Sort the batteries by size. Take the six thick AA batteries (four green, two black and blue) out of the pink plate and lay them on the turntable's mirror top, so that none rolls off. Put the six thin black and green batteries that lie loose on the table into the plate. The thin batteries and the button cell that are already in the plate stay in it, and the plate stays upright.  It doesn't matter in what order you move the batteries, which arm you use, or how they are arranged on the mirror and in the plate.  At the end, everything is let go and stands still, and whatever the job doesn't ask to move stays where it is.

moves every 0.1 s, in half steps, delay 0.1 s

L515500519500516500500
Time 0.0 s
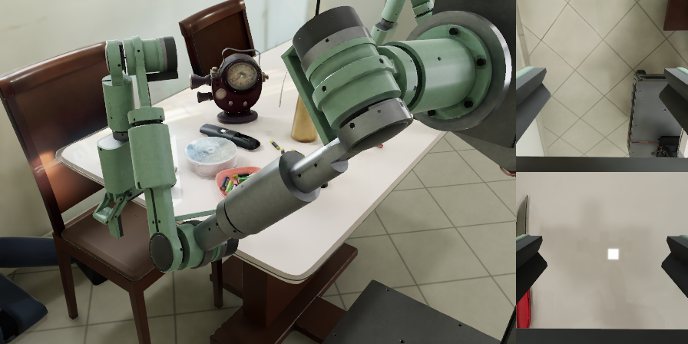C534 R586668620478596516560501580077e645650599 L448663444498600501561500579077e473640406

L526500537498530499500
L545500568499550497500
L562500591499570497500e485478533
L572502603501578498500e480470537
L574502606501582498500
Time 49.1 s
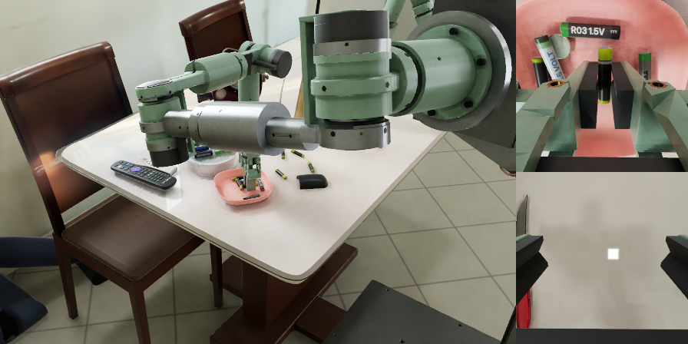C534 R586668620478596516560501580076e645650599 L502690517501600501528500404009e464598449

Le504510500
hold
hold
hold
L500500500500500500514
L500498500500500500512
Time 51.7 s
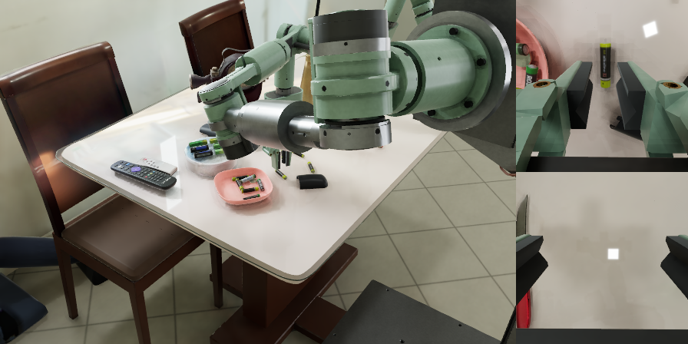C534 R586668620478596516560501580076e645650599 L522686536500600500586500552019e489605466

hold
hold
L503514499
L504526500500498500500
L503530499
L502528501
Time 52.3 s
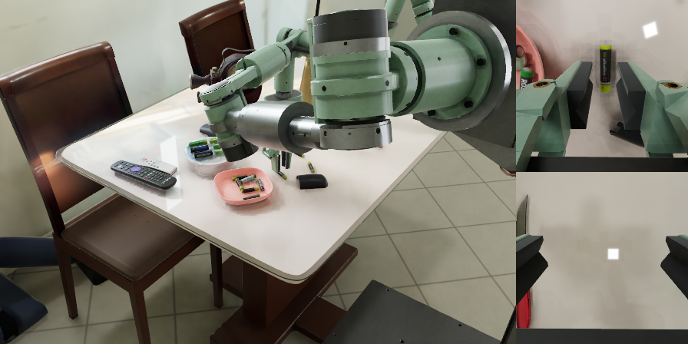C534 R586668620478596516560501580076e645650599 L522690536500600500585500553019e489606466

L500520500
L501512498e493490501
L500506500e492488502
hold
hold
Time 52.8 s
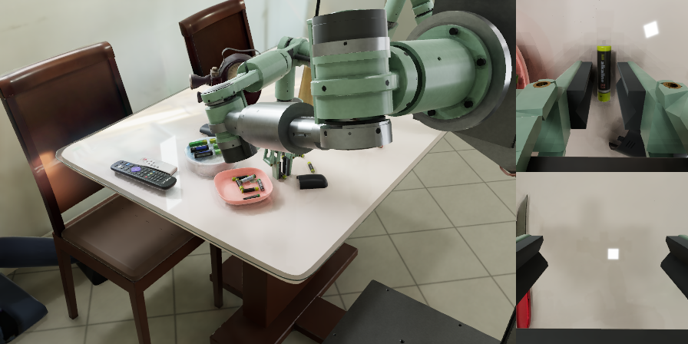C534 R586668620478596516560501580076e645650599 L523693535500600500585500553019e490606466

hold
L500500500500500500481
L500500500500500500481
L500500500500500500491
L500500500500500500492
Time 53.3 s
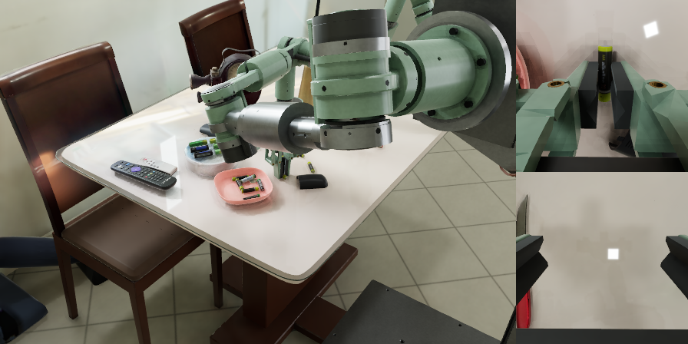C534 R586668620478596516560501580076e645650599 L523693536500600500585500553009e488606466

L500500500500500500492
L500500500500500500492
L500488500
L500474500
L478458486
L457450470
L432466454
L414484440
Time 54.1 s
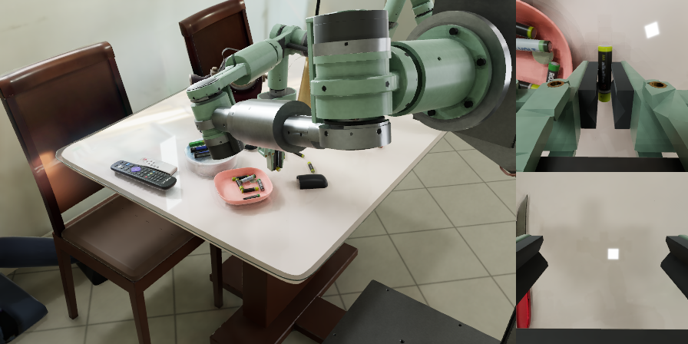C534 R586668620478596516560501580076e645650599 L514683530500600500585500552009e480604461

L411500438
L415508443
L437522457
L455532469
L479528484
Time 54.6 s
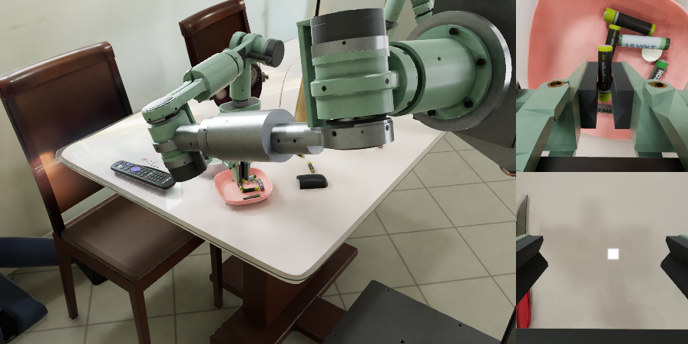C534 R586668620478596516560501580076e645650599 L495687517500600500585500553009e466605447

L494524494
L501512498
hold
hold
hold
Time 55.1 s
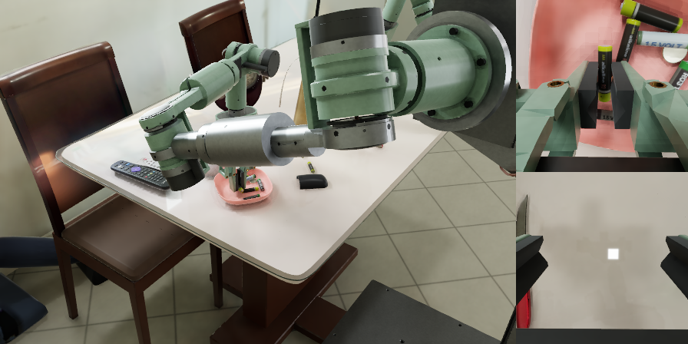C534 R586668620478596516560501580076e645650599 L494690516500600500585500553009e465607445

L500500500500498500514
L500498500500500500512
L502484501500502500510
L504470502
L539468524501508498500
L575472545501518498500
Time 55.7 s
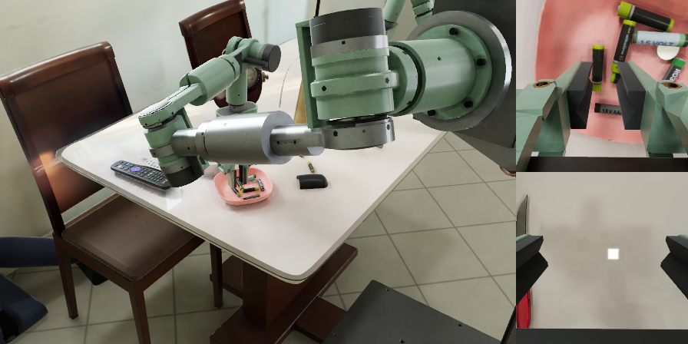C534 R586668620478596516560501580076e645650599 L497686518500600500586500551019e469605449

L599478556500524500500
L607484563500524500500
L612488563500524500500e587492574
L612490563500526500500e594488569
L605494557500524500500
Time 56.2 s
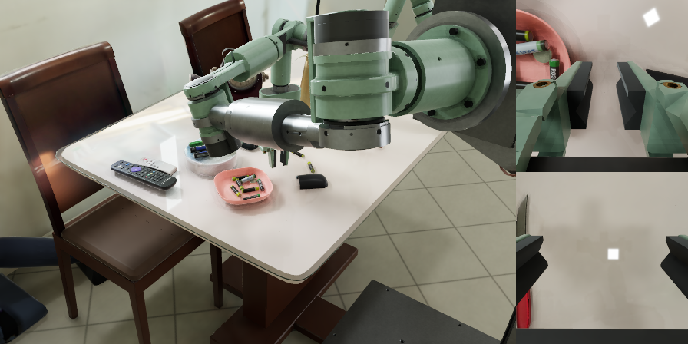C534 R586668620478596516560501580076e645650599 L526682534501600500596500529019e486602466

L596496554502520501500
L572510539500516500500
L549520527500510500500
L524520511e521488511
L506518501e500488504
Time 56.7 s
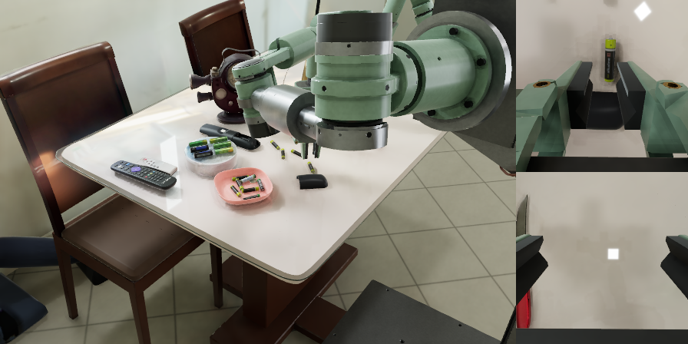C534 R586668620478596516560501580076e645650599 L543685543501600500599500517019e503599476

L499508502
hold
hold
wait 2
L501514503
L500526504
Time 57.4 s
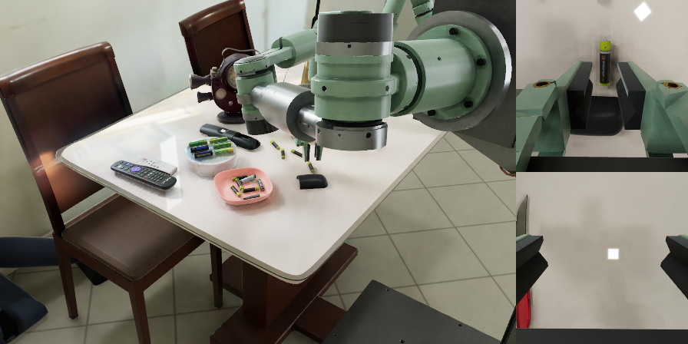C534 R586668620478596516560501580076e645650599 L542687544500600500599500517019e504598476

L502528501
L503528499
L500522500e499494502
L500512500e495486504
L500504500
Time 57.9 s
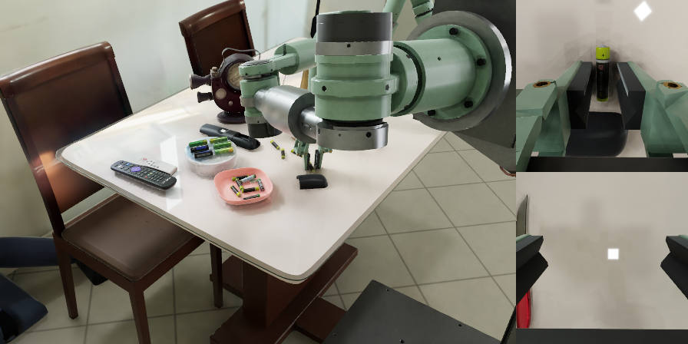C534 R586668620478596516560501580076e645650599 L543693544500600500599500517019e506599477

hold
hold
hold
L500500500500500500481
L498500499500500500481
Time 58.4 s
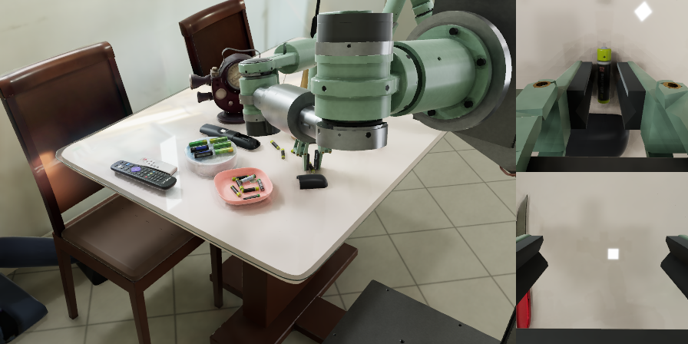C534 R586668620478596516560501580076e645650599 L543693544500600500599500517010e506598477

L500500500500500500491
L499500502500500500492
L500500500500500500492
L500500500500500500492
L500484500
L498470499
L465458485500496500492
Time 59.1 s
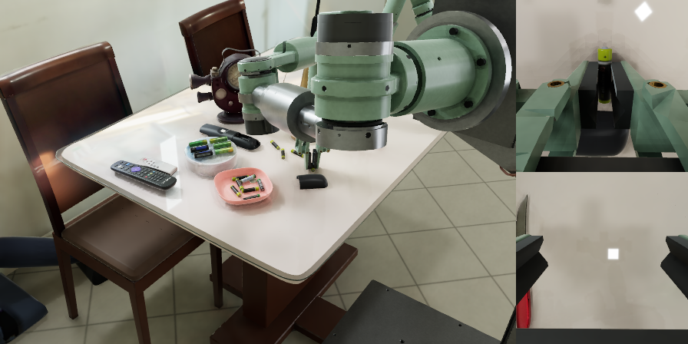C534 R586668620478596516560501580076e645650599 L543690544500600500599500517009e501597475

L434452471500494500492
L406468460500492500492
L389486453500488500492e397492446
L386496450500488500492
L386500450500488500492
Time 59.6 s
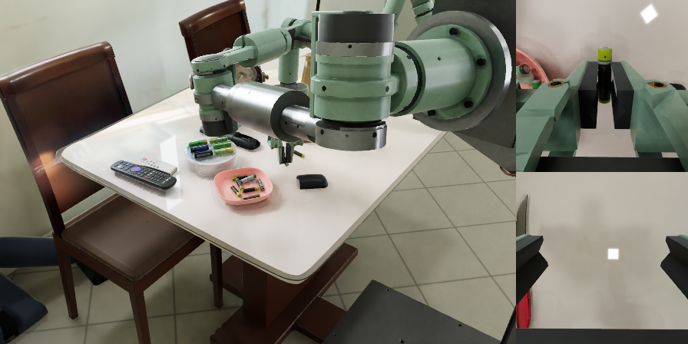C534 R586668620478596516560501580076e645650599 L518683533500600500597500525009e481594466

L391506450500488500492
L394508452500490500492
L415520463500492500492
L436528472500492500492e475530457
L467528485e493530476
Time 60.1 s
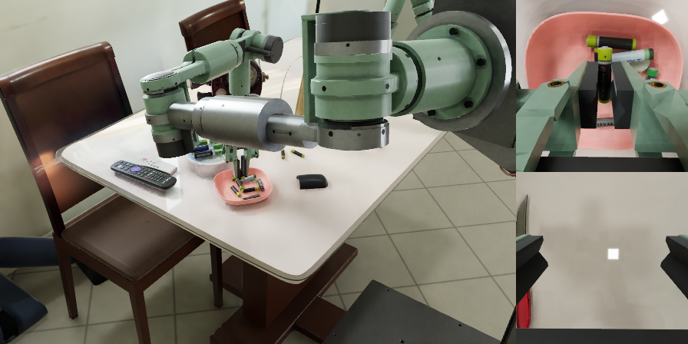C534 R586668620478596516560501580076e645650599 L494687522501600501594499533009e465596452

L492528493
L498514499
hold
hold
hold
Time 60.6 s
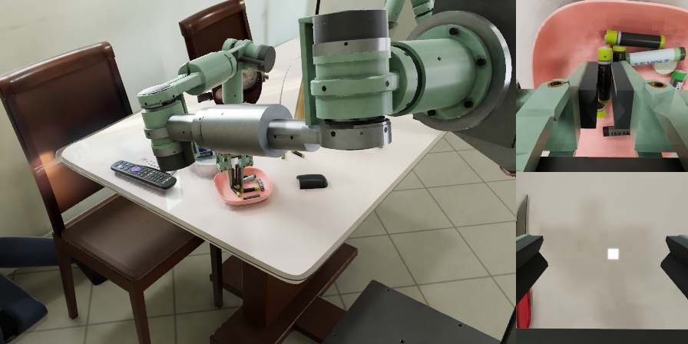C534 R586668620478596516560501580076e645650599 L493690521501600500594499534009e465599449

L500500500500500500514
L500498500500500500512
L502486501500500500510
L502474501
L524468531503508499500
L549470561504516497500
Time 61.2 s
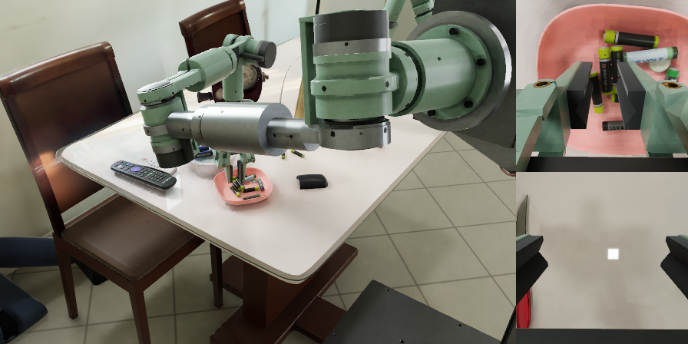C534 R586668620478596516560501580076e645650599 L494686524500600501595499532019e468598453

L566476579504520497500
L572482589506520497500
L577486592508520498500e580496566
L576488591507522499500e590494565
L572494582505520498500
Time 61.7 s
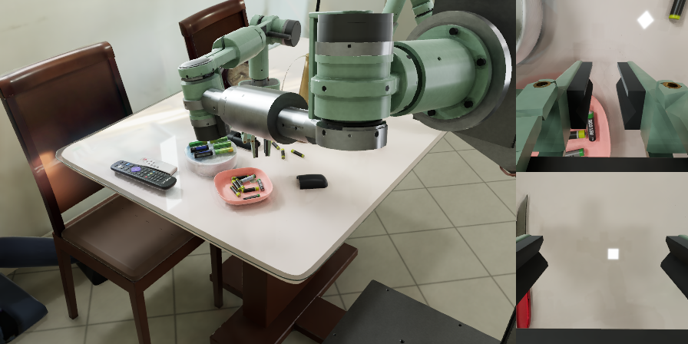C534 R586668620478596516560501580076e645650599 L513681547503600506599496511019e484594468

L566498575505516498500
L548510554504512497500
L531520535503508499500
L514520517
L506516506
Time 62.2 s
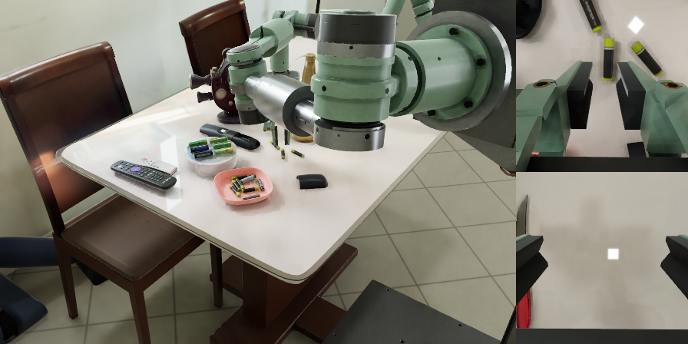C534 R586668620478596516560501580076e645650599 L524684560505599509600495501019e501592477

L502510501
Le496490503
Le495488502
hold
hold
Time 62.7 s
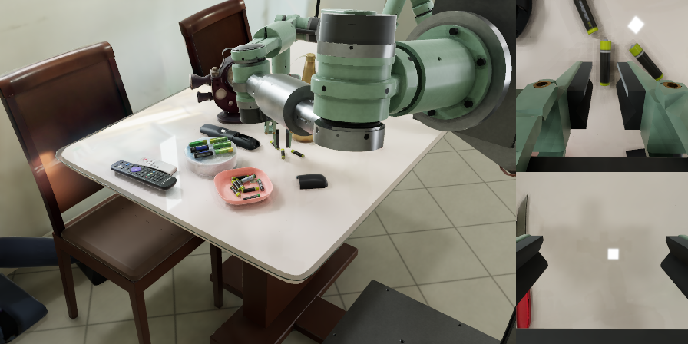C534 R586668620478596516560501580076e645650599 L524686560505599509600495501019e503592478

hold
L501510498
L503520499500502500500
L504528502
L504530502
L503520499
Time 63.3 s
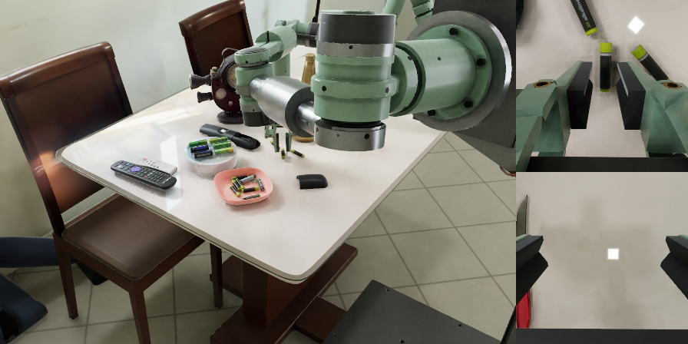C534 R586668620478596516560501580076e645650599 L525691560506599509600494500019e504594478

L502510501
L501508503e504488505
L502506501e502486505
hold
hold
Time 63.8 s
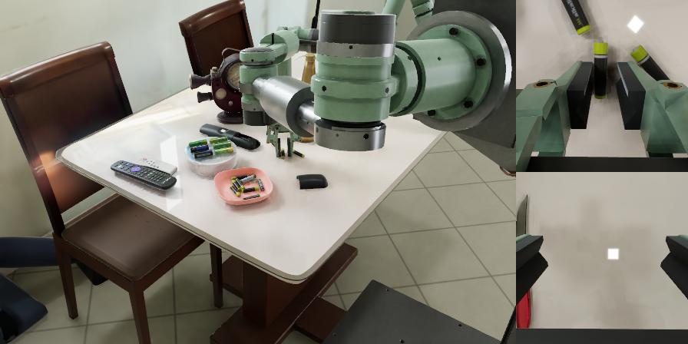C534 R586668620478596516560501580076e645650599 L525693560506599509600494500019e506594478

hold
hold
L498500499500500500489
L500500500500500500489
L500500500500500500493
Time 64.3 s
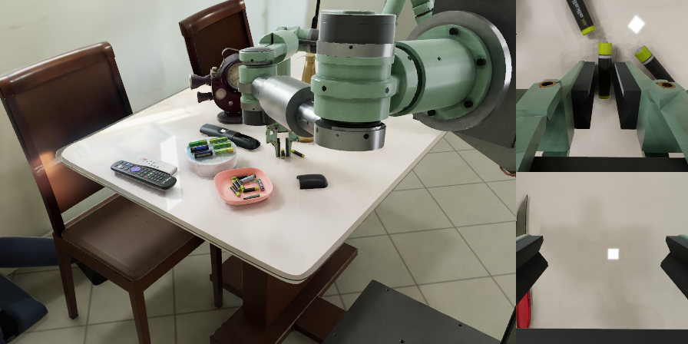C534 R586668620478596516560501580076e645650599 L525693560505599509600495500009e505593478

hold
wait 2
L498484499
L499466497
L476456464499514502500
L455452432499528502500
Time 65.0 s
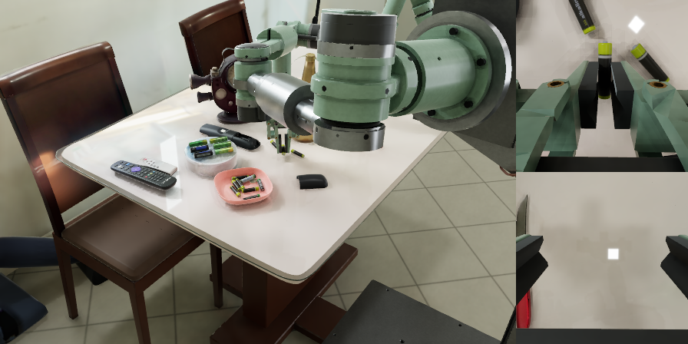C534 R586668620478596516560501580076e645650599 L524687557506599508600495495009e497591475

L433470409498534504500
L429488396499538506500
L429500391499538506500
L430508394498538504500
L444520415498530504500
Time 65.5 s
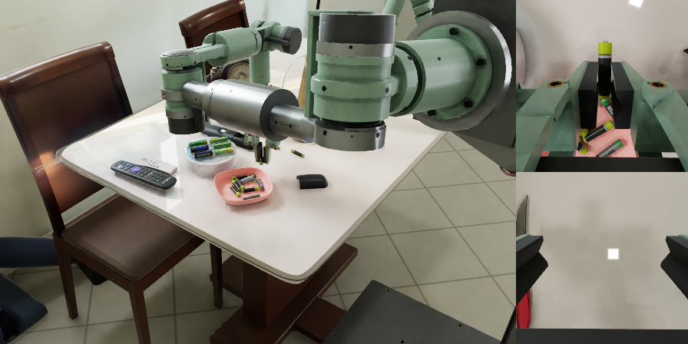C534 R586668620478596516560501580076e645650599 L507683530504600506591498460009e471590459

L457528433498522504500e458528443
L476528464499512502500e482532465
L492528489
L499516497
hold
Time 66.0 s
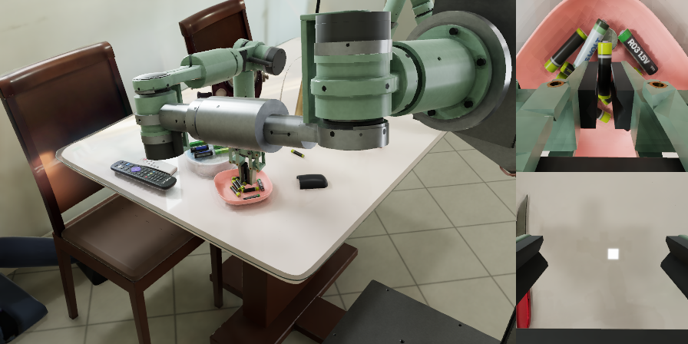C534 R586668620478596516560501580076e645650599 L501689521503600505587500451010e463594450

hold
hold
L499498502500502500511
L500498500500502500511
L500486500500498500509
L502472501
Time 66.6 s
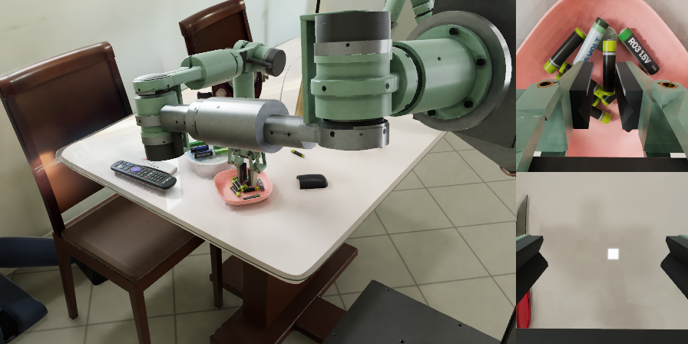C534 R586668620478596516560501580076e645650599 L501689521503600505587500451018e464594451

L526468532500470496500
L551470562502442492500
L571476579501430489500
L578484588500422487500
L578488590500420487500e585518562
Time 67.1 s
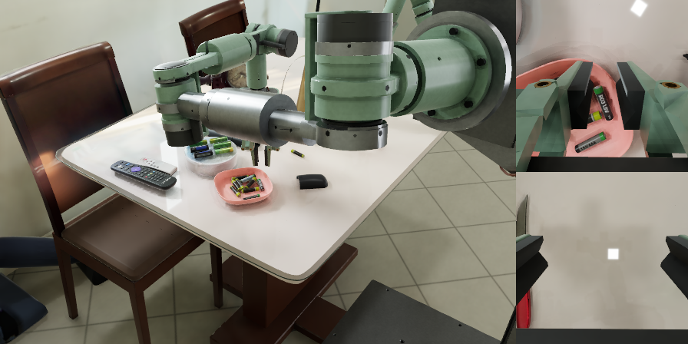C534 R586668620478596516560501580076e645650599 L514682538507599508600492505018e475593461

L581490590498420487500e592514561
L577496580496428486500
L569498574498436487500
L548510554499456490500
L533520536498474495500
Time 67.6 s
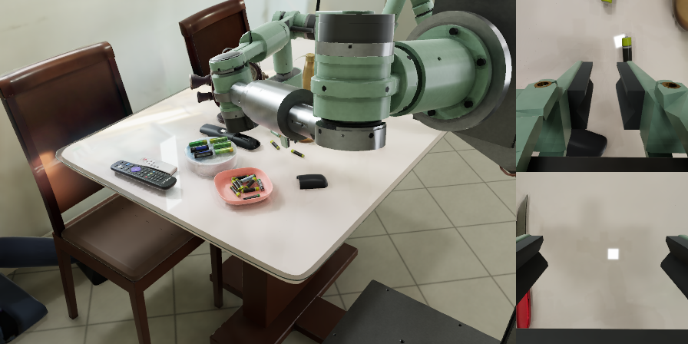C534 R586668620478596516560501580076e645650599 L532682558513598512575482564018e494595474

L518520517499486497500
L509516505
L502508501e503492504
Le500488504
hold
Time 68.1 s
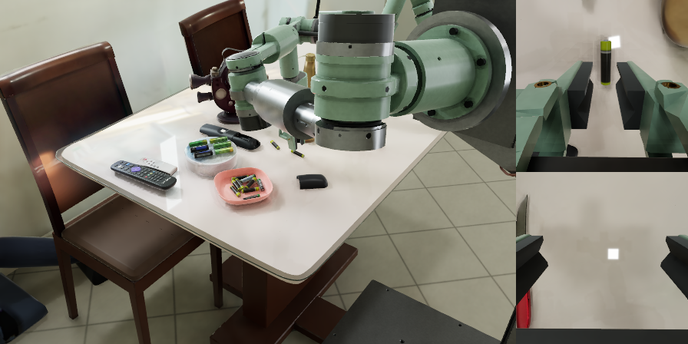C534 R586668620478596516560501580076e645650599 L534685560513598512570482569018e501595476

hold
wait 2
L501512503
L503522506
L504528505
L505530503
